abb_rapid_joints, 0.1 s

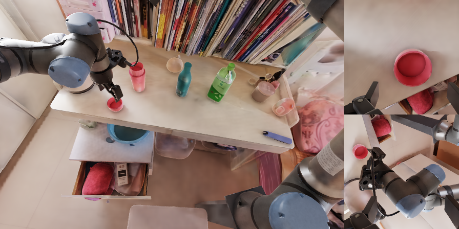R joints -68 -110 -59 -104 135 144, 556 -104 456, -29 64 -71, -72 34 61, 86. L joints -108 -117 -94 -59 90 32, 560 68 91, 0 0 -100, -77 -64 0, 88. Camera 114 -38 655, 47 -20 -86, -24 -97 10
T_ROB_R: MoveAbsJ [-68.2,-109.9,-59.3,-103.8,134.9,144.4], vmax, fine, tool0;
T_ROB_R: g_MoveTo 86.0;
T_ROB_L: MoveAbsJ [-107.7,-117.0,-93.6,-59.2,90.2,31.6], vmax, fine, tool0;
T_ROB_L: g_MoveTo 87.6;

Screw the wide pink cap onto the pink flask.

T_ROB_R: MoveAbsJ [-68.2,-110.0,-59.3,-103.8,134.8,144.4], vmax, fine, tool0;
T_ROB_R: g_MoveTo 86.4;
T_ROB_L: MoveAbsJ [-107.8,-117.6,-94.0,-58.2,90.2,31.5], vmax, fine, tool0;
T_ROB_L: g_MoveTo 87.4;
